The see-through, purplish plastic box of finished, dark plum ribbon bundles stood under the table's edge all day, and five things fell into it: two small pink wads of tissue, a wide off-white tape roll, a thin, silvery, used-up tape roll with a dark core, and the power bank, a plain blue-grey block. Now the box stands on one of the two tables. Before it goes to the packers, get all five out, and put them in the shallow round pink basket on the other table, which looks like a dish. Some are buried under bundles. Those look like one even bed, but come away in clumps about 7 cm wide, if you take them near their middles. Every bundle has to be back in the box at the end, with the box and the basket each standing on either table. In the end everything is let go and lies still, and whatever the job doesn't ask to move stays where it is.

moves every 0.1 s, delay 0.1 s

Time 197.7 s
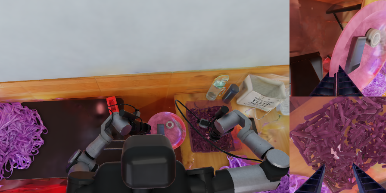C565 R596807333495600507542496591057e617707275 L507815335555583507582444511004e424765285

hold
R499509501499497500500
R498517502497495499500
R498514502497497499500
R499510503
R500510502500499500500
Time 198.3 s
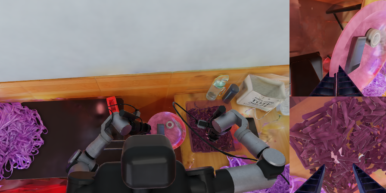C565 R596813333495600504537498593057e616712277 L507815335555583507582444511004e424765285

R499511501
R500508502499499500500
R500507501
R500506501
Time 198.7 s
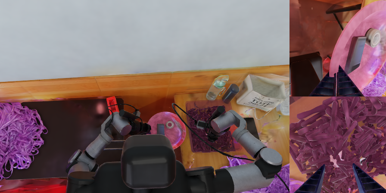C565 R596817334495600503536499593057e615716278 L507815335555583507582444511004e424765285

R499507501
R499506502500499500500
R499503501
hold
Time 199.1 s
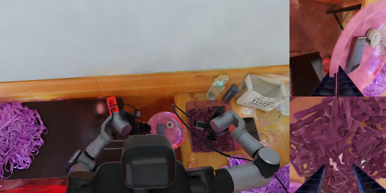C565 R595819334495600502535500594057e614718278 L507815335555583507582444511004e424765285

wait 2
R500502501
R500504501
R500505501
R500505501
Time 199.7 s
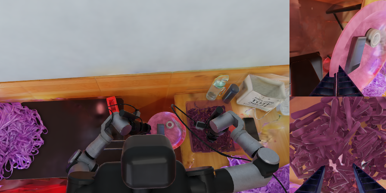C565 R595821334495600502535499594057e614719278 L507815335555583507582444511004e424765285

R500506501
R500506500
R500505500
R500505500
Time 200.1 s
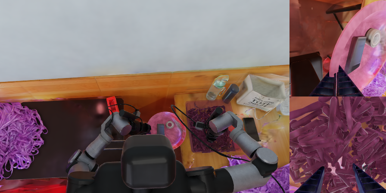C565 R595823334495600502535499594057e614721279 L507815335555583507582444511004e424765285

R500506500
R500506500
R500504500
hold
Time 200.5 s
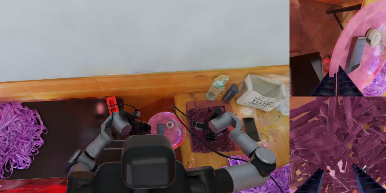C565 R595825334495600503535499594057e613722279 L507815335555583507582444511004e424765285

hold
hold
hold
R500500500500500500460
R500500500500500500460
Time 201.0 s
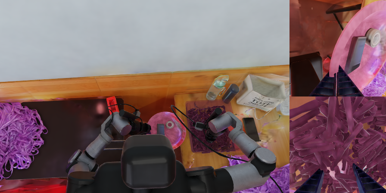C565 R595825334495600503535499594050e613722279 L507815335555583507582444511004e424765285

R500500500500500500460
R500500500500500500460
R500499500500500500460
R500499500500500500460
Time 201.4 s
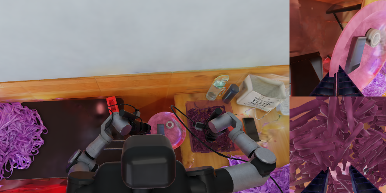C565 R595825334495600502535499594041e613722279 L507815335555583507582444511004e424765285

R500493500
R501486500
R501473501
R501465500
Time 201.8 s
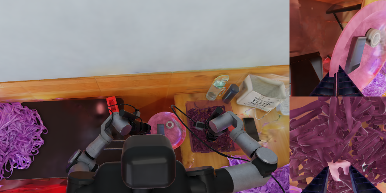C565 R596821334495600502535500594041e614719279 L507815335555583507582444511004e424765285

R501459501
R501458500
R500474501
R500491500
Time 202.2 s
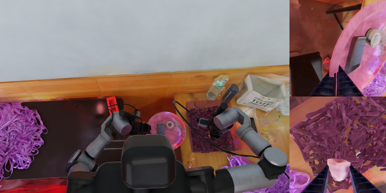C565 R596806334495600502535499594041e616709277 L507815335555583507582444511004e424765285

R499499499
hold
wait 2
R495488500500502501490
R491477499500504501490
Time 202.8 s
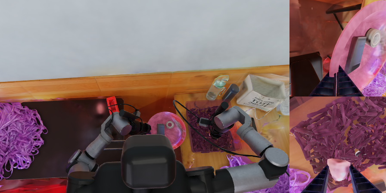C565 R596805334495600502536500593041e616707277 L507815335555583507582444511004e424765285

R479481501500506502490
R468491500500508503490
R462496498500509503490
R477497499500505502490
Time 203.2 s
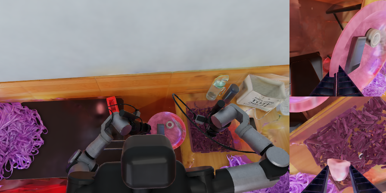C565 R587799333492600502546501589041e616706278 L507815335555583507582444511004e424765285

R476499499500505502490
R470500498499508502490
R462500498499508503490
R476500499500505502490
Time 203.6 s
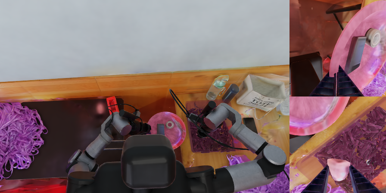C565 R575798333489599503556504583041e615710281 L507815335555583507582444511004e424765285

R475500498500505502490
R469501498499509502490
R462501497499509503490
R476500499500505502490
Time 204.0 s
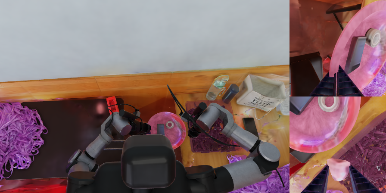C565 R563798332487599504565506576041e612715285 L507815335555583507582444511004e424765285

R476501498500505502490
R470503498500508502490
R462503497499509503490
R477502499499505502490
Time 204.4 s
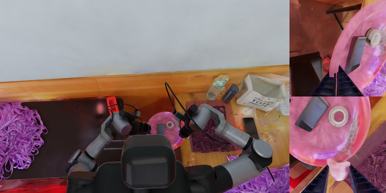C565 R551799331484599505573509568041e609721289 L507815335555583507582444511004e424765285

R480510499500504502490
R478518499500506502490
R477518497499505502490
R485518499499504501490e489520502
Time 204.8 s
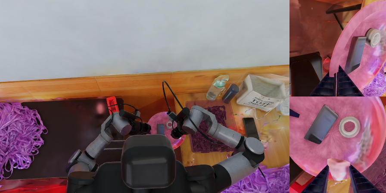C565 R542803331481598506578511562041e605728292 L507815335555583507582444511004e424765285

R490519500e491518500
R493518499499502500490
R495515499500502500490
R496512499
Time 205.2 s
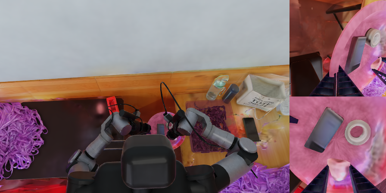C565 R538809331481598507579512560041e601735293 L507815335555583507582444511004e424765285

R497510499499501500490
R497508500
R498508500500501501490
R497508500
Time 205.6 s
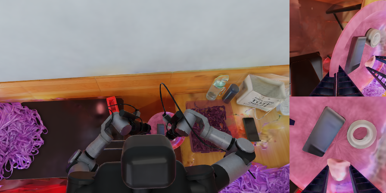C565 R536813331480598506580512559041e600737293 L507815335555583507582444511004e424765285

R498509499500501500490
R498506499
R500503499499501500514
R501502500499501500510
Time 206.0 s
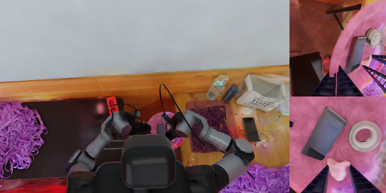C565 R535815331480598507581513558041e599738292 L507815335555583507582444511004e424765285

R500501500500500500508
hold
hold
hold
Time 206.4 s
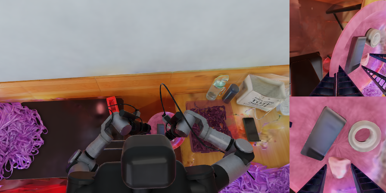C565 R535815331480598507581513558050e600738292 L507815335555583507582444511004e424765285

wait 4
R505490500500504499500
R510479501500507499500
R518468504501511499533
R523463505502515499533
R530473506502517498521
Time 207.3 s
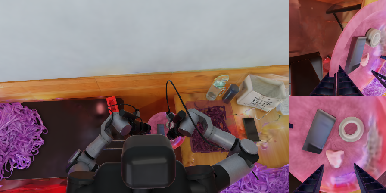C565 R540807331482598509588512547070e603733291 L507815335555583507582444511004e424765285

R534485507501518498500
R536494507501519498500
R536498508501519498500
R523500505500511498500
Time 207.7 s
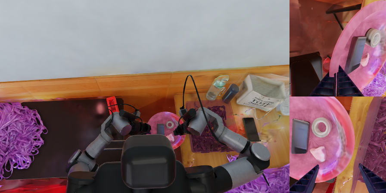C565 R554801334488598515597509523082e609726286 L507815335555583507582444511004e424765285

R523499506501511498500
R531499507501516498500
R524499505501512499500
R523500505501512499500
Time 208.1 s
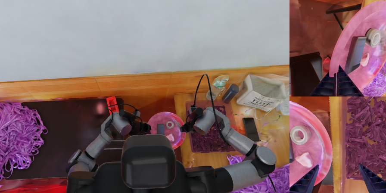C565 R564801336493598518600506505082e612722282 L507815335555583507582444511004e424765285

R530500507501516499500
R524499506500511498500
R524499505500512498500
R530499506501516499500
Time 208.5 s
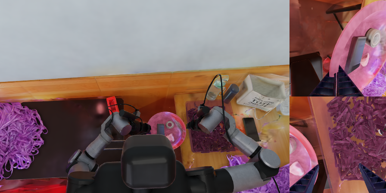C565 R573801338498598519599504488082e614719279 L507815335555583507582444511004e424765285

R524499505501511499500
R524499505501512499500
R531499507501517498500
R524499505501512498500e501501496
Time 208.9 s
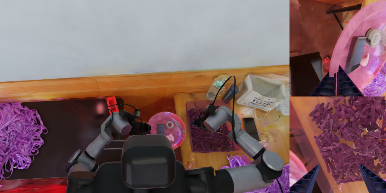C565 R583801340503598520595503470082e615717276 L507815335555583507582444511004e424765285

R523499505501511498500
R530500506501516499500
R525499505500512499500
R524499505500512499500
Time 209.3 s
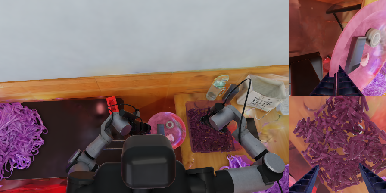C565 R594801343509598520588501453082e615717275 L507815335555583507582444511004e424765285

R531499507501516498500
R523498506501511498500
R519504505501509499500
R520508505501511499500
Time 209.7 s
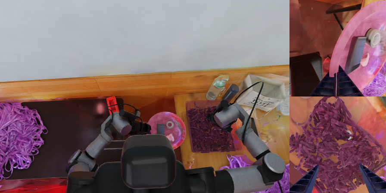C565 R603801345514597519579500439082e615717275 L507815335555583507582444511004e424765285

R522509505501511499500
R512505503500506500500
R507507502500504500500
R505510502500503499500
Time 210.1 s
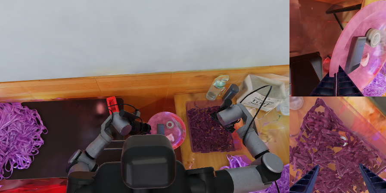C565 R609804346517597518572500431082e615719276 L507815335555583507582444511004e424765285

R505511501500503499500
R504508502
R504506502500502500500
R504506502500503500500
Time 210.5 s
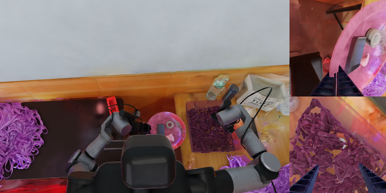C565 R611808347518597517570500428082e614722276 L507815335555583507582444511004e424765285

R504506501
R504507501
R503504501500501500500
R502502500
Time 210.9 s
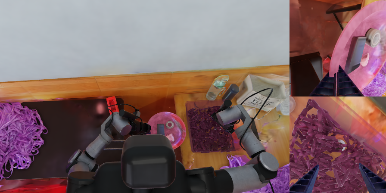C565 R612811347519597517568500427082e613723277 L507815335555583507582444511004e424765285

hold
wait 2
R500501505500497500505
R499503510500492500505
R498505516501487500500
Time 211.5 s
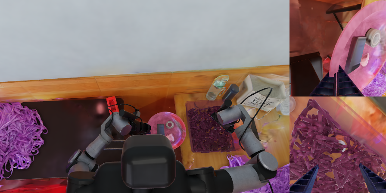C565 R612811348518597518571499429085e613724278 L507815335555583507582444511004e424765285

R498507518501484500500
R498509519500484500500
R498509517500487500500
R499507513500491500500
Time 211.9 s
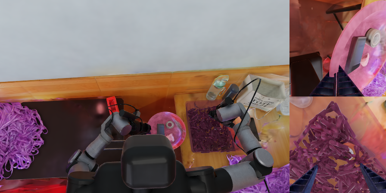C565 R611814355514597522585500447087e611727281 L507815335555583507582444511004e424765285

R500508507500496500500
R501509504
R501509503
R501507503
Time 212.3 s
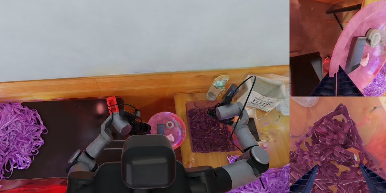C565 R611818358513597523588500452087e609729284 L507815335555583507582444511004e424765285

R501507503500499500500
R501507502
R501507502
R501504502
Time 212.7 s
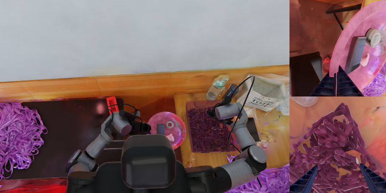C565 R611821359513597523588500453087e607731285 L507815335555583507582444511004e424765285

R501501501
hold
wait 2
R500503501
R501505502
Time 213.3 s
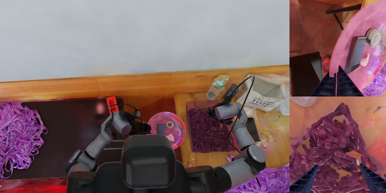C565 R612822360513597523588500453087e607732286 L507815335555583507582444511004e424765285

R501507501
R501507502
R500507501
R501506502
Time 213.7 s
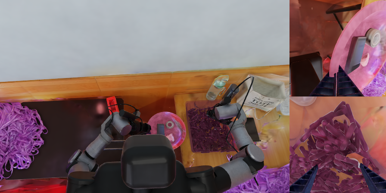C565 R612824360513597523588500453087e606733286 L507815335555583507582444511004e424765285

R501507502
R501507502
R500504500
hold
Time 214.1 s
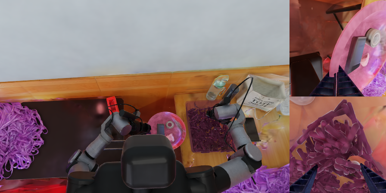C565 R612827361512597523588500453087e605735287 L507815335555583507582444511004e424765285

hold
hold
R500500500500500500460
R500500500500500500460
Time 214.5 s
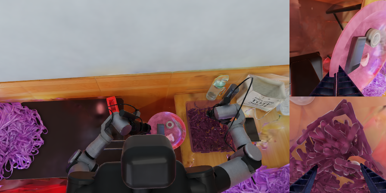C565 R612827361513597523588500453080e604735287 L507815335555583507582444511004e424765285

R500500500500500500460
R500500499500500500460
R501500499500500500460
R501501499500500500469
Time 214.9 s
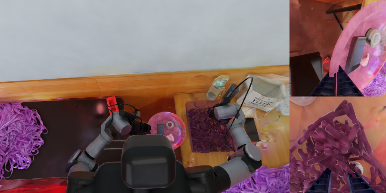C565 R612827361513596523588500453021e604735287 L507815335555583507582444511004e424765285

R500500500500500500489
hold
hold
hold
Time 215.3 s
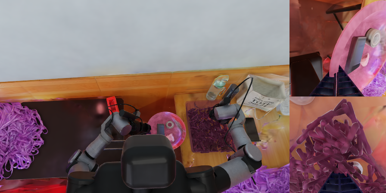C565 R612827361513597523588500453000e605734287 L507815335555583507582444511004e424765285

R499494499
R498488498
R497476496
R496469494
R495463493
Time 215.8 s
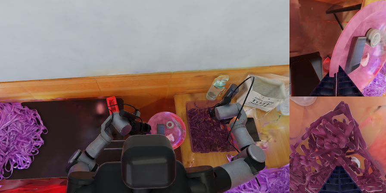C565 R612821359513597523588500452000e607731285 L507815335555583507582444511004e424765285

R493462492
R496476495
R498492499
hold
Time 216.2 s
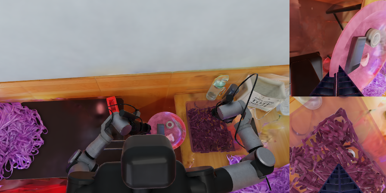C565 R610809357513596523588500453000e611724282 L507815335555583507582444511004e424765285

hold
hold
R499501498498503502540
R499503497496506503540
R500504496495509504540
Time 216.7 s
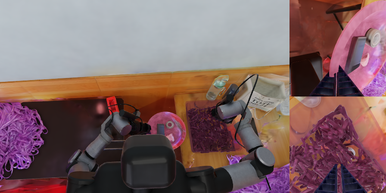C565 R610810356512597521587500451020e611725283 L507815335555583507582444511004e424765285

R500505494494510504540
R501504495495509503540
R500504496495509504530
R500505495495510504513
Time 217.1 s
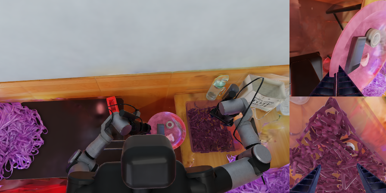C565 R610811354509599512580500440079e609726286 L507815335555583507582444511004e424765285

R500504496496508503500
R500502498498504502500
hold
hold
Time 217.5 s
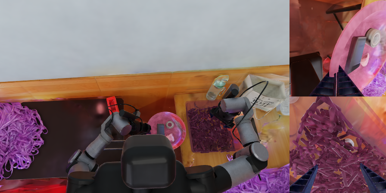C565 R610812353506600507574501433087e608727288 L507815335555583507582444511004e424765285

hold
hold
R497504500498501497490
R495507501497503495490
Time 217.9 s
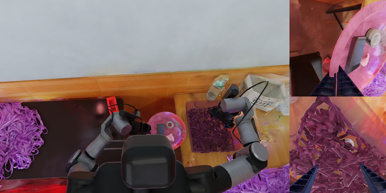C565 R610813353506600506573500432085e607728289 L507815335555583507582444511004e424765285

R493512502496504493494
R495513503496505492500
R494512502496504494500
R498509501498502497500
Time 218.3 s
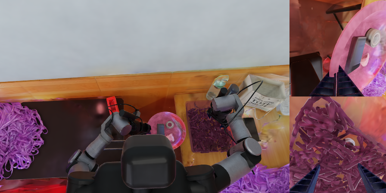C565 R607817353516599501569489428077e603731294 L507815335555583507582444511004e424765285

R501508500
R502508500500501499500
R501508500
R501508500499501499500
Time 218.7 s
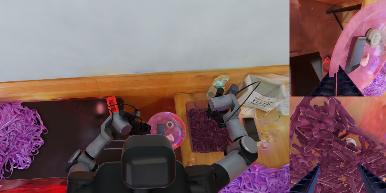C565 R607820353518598499567487427077e601733296 L507815335555583507582444511004e424765285

R502508500
R501505501
R502502501
hold
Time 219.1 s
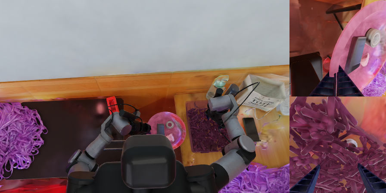C565 R607823353518598498566486427077e599734297 L507815335555583507582444511004e424765285

hold
hold
R501503500
R501506500
R501505499
